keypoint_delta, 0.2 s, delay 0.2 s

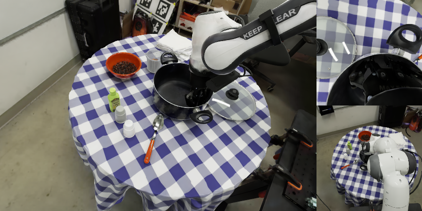R 216 525 380, 14 94 -32, -77 -10 -63, 38. Camera 573, 9 80 59, 99 -11 0

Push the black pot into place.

R505500492493500495499500502
